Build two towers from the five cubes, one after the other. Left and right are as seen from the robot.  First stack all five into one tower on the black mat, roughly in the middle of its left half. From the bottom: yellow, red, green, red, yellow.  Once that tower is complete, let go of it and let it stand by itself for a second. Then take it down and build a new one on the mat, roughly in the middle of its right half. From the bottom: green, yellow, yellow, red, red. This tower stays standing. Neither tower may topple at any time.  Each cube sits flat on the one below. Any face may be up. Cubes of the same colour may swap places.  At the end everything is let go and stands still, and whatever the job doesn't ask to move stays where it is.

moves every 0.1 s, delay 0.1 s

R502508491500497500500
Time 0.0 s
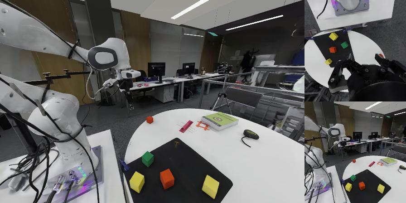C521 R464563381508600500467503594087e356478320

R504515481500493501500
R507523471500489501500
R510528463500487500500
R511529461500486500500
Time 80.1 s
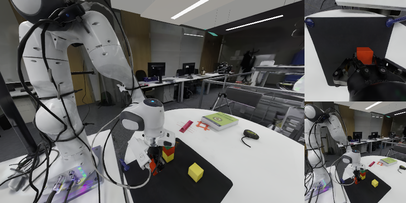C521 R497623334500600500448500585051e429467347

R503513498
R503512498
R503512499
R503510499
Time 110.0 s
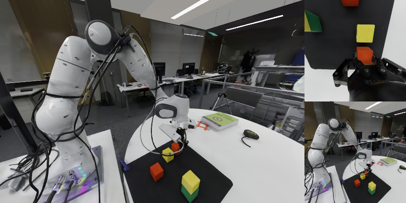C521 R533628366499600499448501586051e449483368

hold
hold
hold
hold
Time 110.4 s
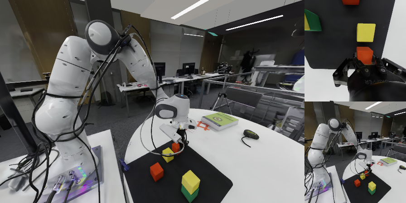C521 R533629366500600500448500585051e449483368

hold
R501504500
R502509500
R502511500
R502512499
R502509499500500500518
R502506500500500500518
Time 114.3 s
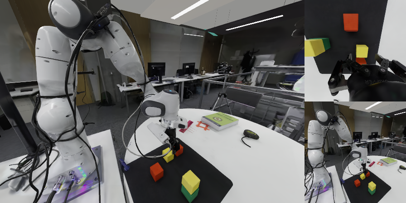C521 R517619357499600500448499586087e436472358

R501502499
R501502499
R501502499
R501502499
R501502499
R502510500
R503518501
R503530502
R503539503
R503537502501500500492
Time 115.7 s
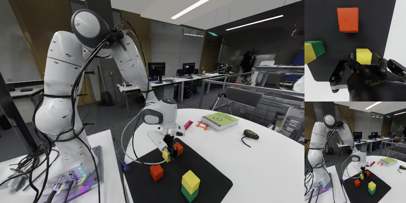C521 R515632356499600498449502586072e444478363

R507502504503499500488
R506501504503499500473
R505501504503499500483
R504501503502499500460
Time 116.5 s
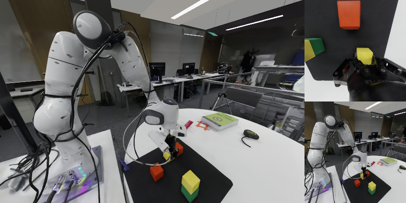C521 R518632357501600500449500586051e444478362

R503442483
R505433472
R505430464
R505437455502501501490
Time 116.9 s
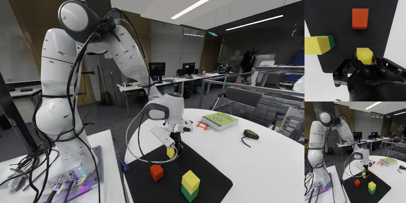C521 R523619350501600499447502585051e439474358

R506444450
R506456451
R506465454
R506472457499499503490
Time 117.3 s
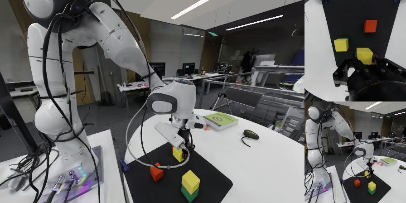C521 R528604335502600501449500586051e433469349

R507480458499498503490
R507486460499498503490
R507491462498498503490
R506495467498499503490
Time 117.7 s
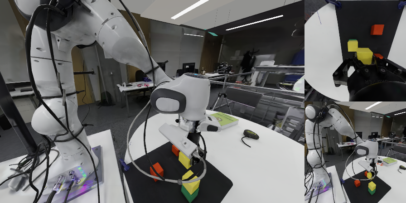C521 R531598323502600501448500585051e433468346

R503498478499500503490
R502504486
R500509491
R499511492
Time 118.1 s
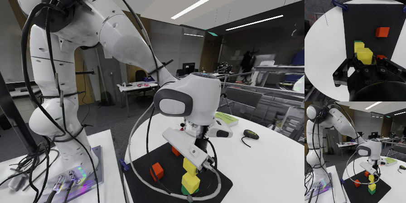C521 R533598316502600500447500585051e436470346

R499511493
R500509494
R501508494
R502507495
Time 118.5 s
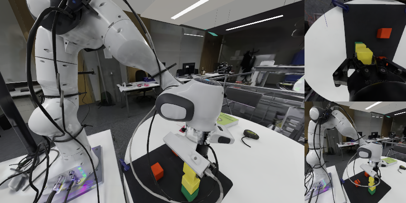C521 R533601315500600501447500585051e439471347

R502507494
R502505495
R502502496
R502500497
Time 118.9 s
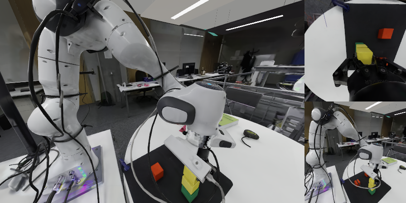C521 R533604314499600501447499585051e441472347

R501499498
hold
hold
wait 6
R499503500
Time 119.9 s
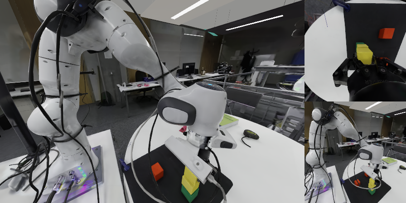C521 R534604313500600500447499585051e442473347

R499507500499499500490
R498510500
R498512500
R498511501500500500518
R498509502500499500518
R498506502501499500537
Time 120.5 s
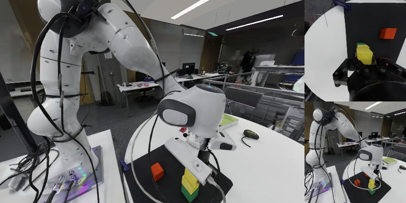C521 R534606312500600499448500585053e443474348

R498504502501499500531
R497491502501499500522
R497479503501499500512
R489459507
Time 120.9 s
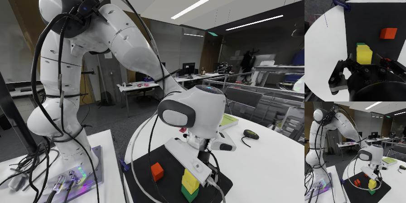C521 R534606312500600499448500585085e442473348

R481442510
R466447518
R453461526
R443477529503501502500
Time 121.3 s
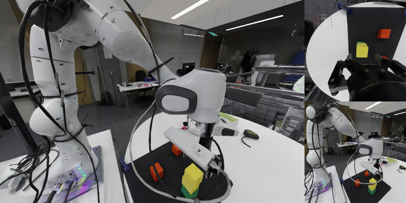C521 R533593314502600498446503584087e433469344

R440495530502501502500
R441507530
R444514530
R459512523
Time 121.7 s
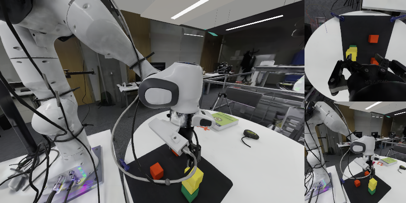C521 R519591320500600499447501585087e419464336

R463517522
R465522521
R463528521
R470522517
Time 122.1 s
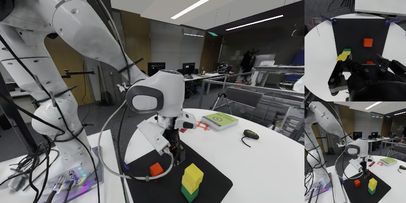C521 R510597325500600500447500585087e414463333

R474527515
R478529513
R480533513
R482533511
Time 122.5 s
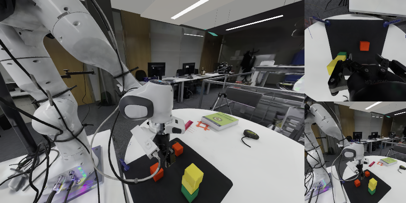C521 R503604329501600500447500585087e414463333

R487525508
R492523504
R495521503
R495520502
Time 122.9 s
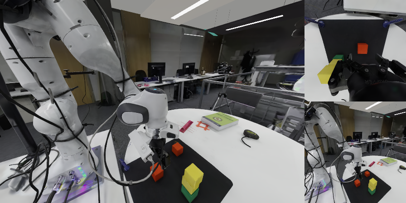C521 R500611331501600500448500585087e418464336

R495519501
R495517501
R495516501
R495515502
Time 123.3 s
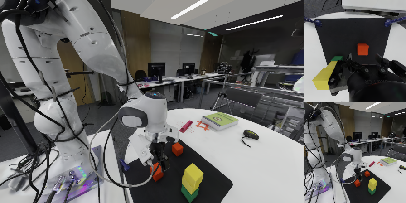C521 R500615331501600500448500586087e422465340

R495515502
R495513503
R496510503
R496507502
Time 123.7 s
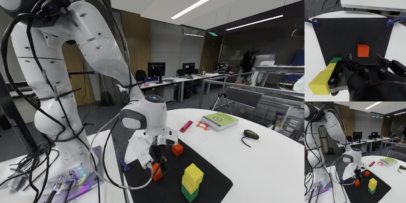C521 R499618331501600500448500586087e425466343

R497505502
R497504503
R497503503
R497503503
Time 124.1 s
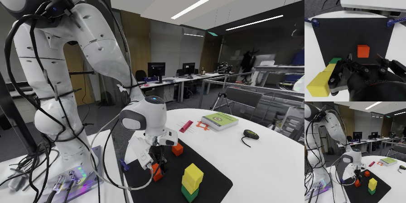C521 R499619331500600500448500585087e426466343

R498502502
R498502501
hold
hold
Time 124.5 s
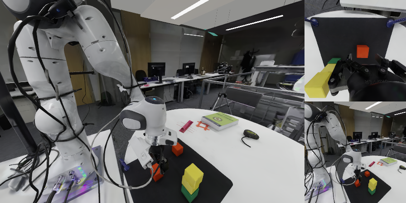C521 R498620332500600500447500585087e427466344

hold
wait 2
R501502501
R501506501
R502510502
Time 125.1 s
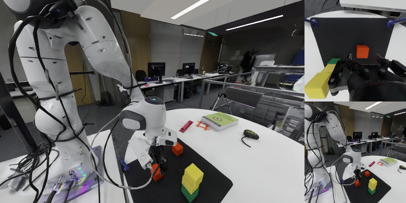C521 R498620332500600500447500585087e427466345

R502514502500501501500
R502518500
R503520497
R505522495
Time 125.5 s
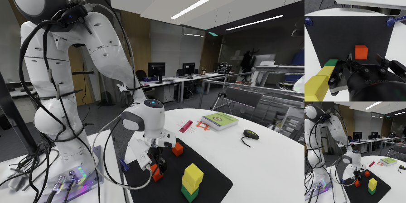C521 R498624334500600501448499585087e431468348

R506523495
R507522496499499500492
R507521497499499500492
R507515498499500500480
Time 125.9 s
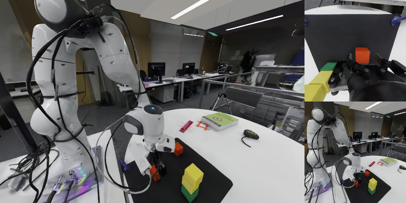C521 R497630333500600500448500585082e437471351

R507509498500500500487
R508504499500500500478
R508500499501500500488
R508498500501500500473
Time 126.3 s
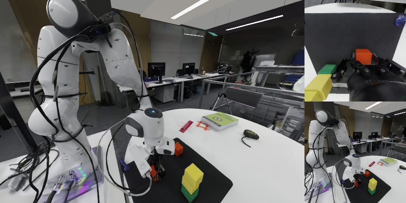C521 R497633333500600499448501585060e440473353

R507498500501500500483
R505498500501500500460
R503498500501500501460
R503487500501500501460
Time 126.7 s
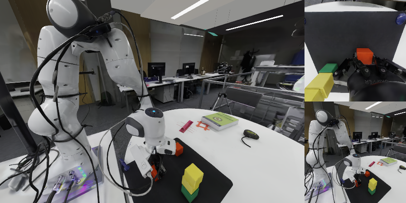C521 R498632333500600499448501585051e440473353

R503476500501500501460
R502456502
R500440507503501501490
R497427510504502501490
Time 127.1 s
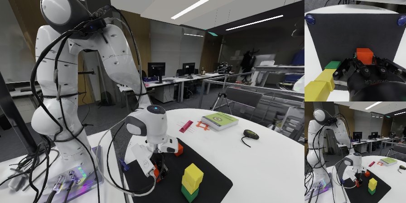C521 R501627330500600496446504584051e436471350

R493422511506503501490
R496421507506503501490
R501422501506503500490
R515428490504502500490
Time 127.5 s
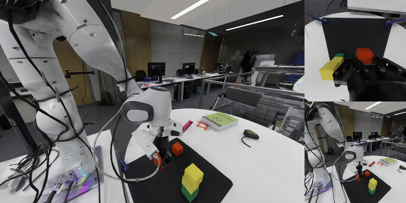C521 R503607331500600498446502584051e418464336

R527435479
R534453473
R537469470497501503490
R536482472497500504490
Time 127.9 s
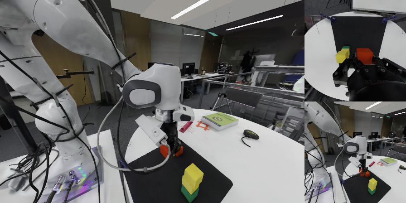C521 R512589327504600502447500585051e408463328

R537493473497500505490
R537499475497499505490
R534502476496499505490
R530502478496499505490
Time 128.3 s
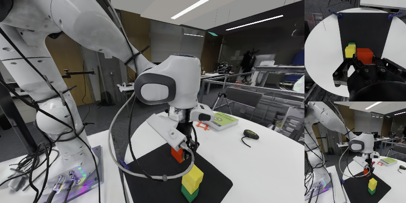C521 R523586321504600503447499585051e416464333

R521501483496500505490
R515503486497500504490
R511505488498500504490
R508505489499500504490
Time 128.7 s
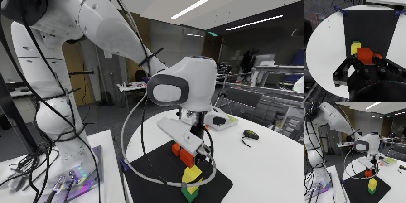C521 R530588317503600501447501585051e426466341

R506505489499500503490
R505504489499501503490
R505504490499501503490
R506504490
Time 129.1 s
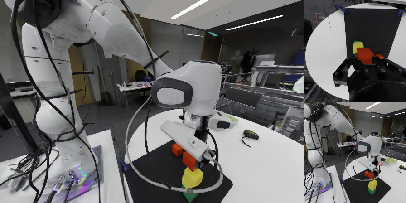C521 R532590316502600500447501584051e430467344

R506503491
R504502493
R503500495
R502498496
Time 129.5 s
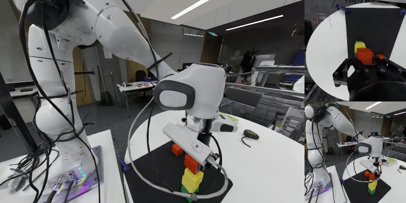C521 R533592314502600500447501585051e433468346

R501497497
R500497497
R500497497
R499497497
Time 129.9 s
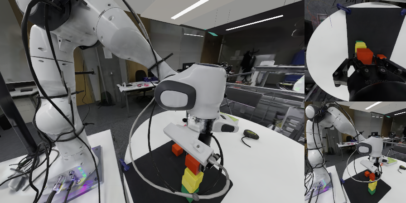C521 R534592314502600499447501585051e433469347

R499498498
hold
hold
hold
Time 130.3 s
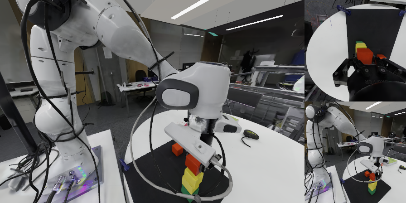C521 R534591313500600500447500585051e434469346

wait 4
R501505497
R502510495
R502513495
R502514496
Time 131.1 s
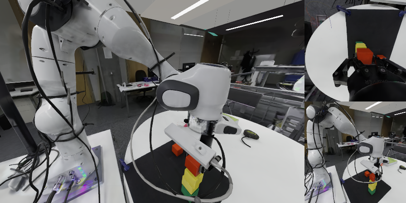C521 R533592313499600500447499585051e435469347

R503510497499499499518
R505507498499499498518
R506503499499500498536
R506501498500500497530
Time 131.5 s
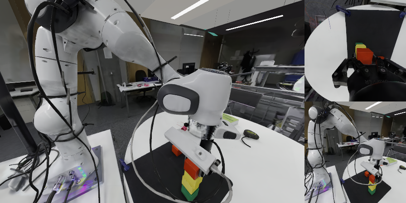C521 R533595313498600500447498584061e437470348

R505489499500500498521
R504477499500500498512
R502458505
R497441511
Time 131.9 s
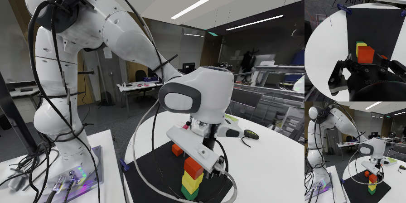C521 R535593312499600500446500584087e436470347

R493444525
R491454538
R489468543
R488488545
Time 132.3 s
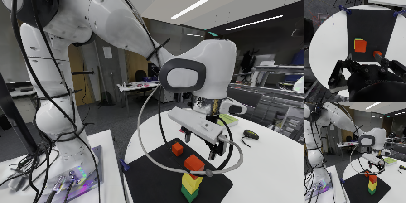C521 R536578319500600501445500584087e429467343

R488504545
R487515545498503501500
R488515531498502501500
R491518530498502500500
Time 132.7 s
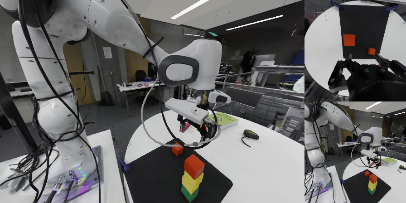C521 R535577333499600502446498584087e426466343

R494522529498502499500
R495527534498502498500
R497523527498503498500
R497526529499503498500
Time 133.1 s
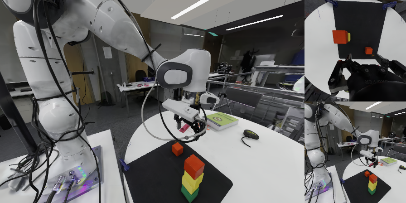C521 R534582341498600501445499584087e426466346

R498529531499503498500
R498533535500503498500
R498527527499503499500
R499530526499503499500
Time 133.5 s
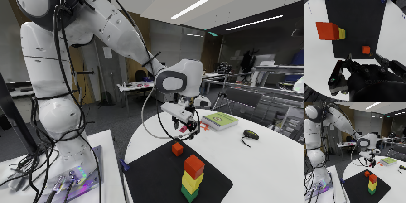C521 R533589351499600501445499584087e429467350

R499533525499503498500
R500538528499503498500
R499530521499503498500
R499534518499502498500
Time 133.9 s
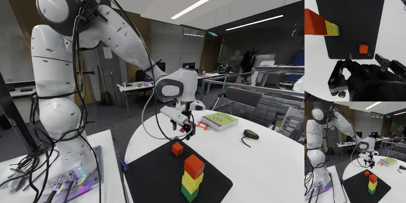C521 R533598359498600501446498584087e433470356

R499535515499502498500
R499535514
R500534512
R500523506
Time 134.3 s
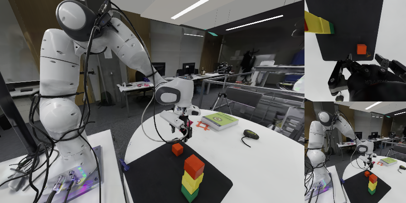C521 R533607364498600501447499585087e437473362

R501519502
R503515500
R503514500
R503513500
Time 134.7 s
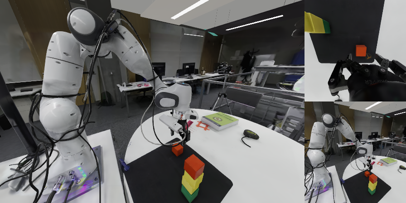C521 R532614366498600500448499585087e440476366

R503513501
R504512501
R504511501
R504510501
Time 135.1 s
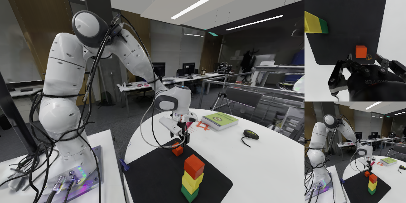C521 R532617366498600500448499585087e442478367

R504508500
R504505500
R504502500
R505500500
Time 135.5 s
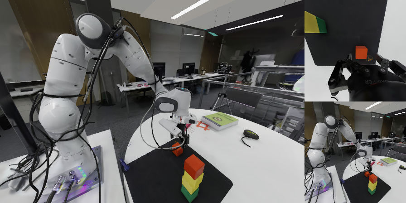C521 R532620366498600500448499585087e443479368

R504500500
R503500500
hold
hold
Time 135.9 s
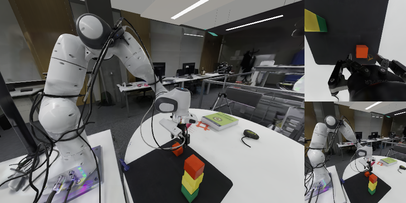C521 R533620366499600500448500585087e443479368

hold
hold
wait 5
R501508500
R503516502
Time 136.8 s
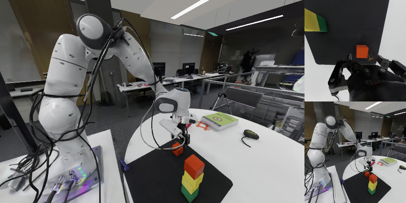C521 R533620366500600500448500585087e444480368

R503527501
R504536500
R504534499499500500492
R506528500499500500492
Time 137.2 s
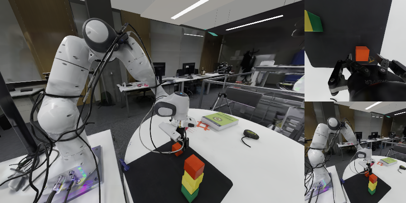C521 R532627366500600501448499585086e447482369

R508517501499499500480
R509508502500499500487
R508502502500500500478
R508499502501500500488
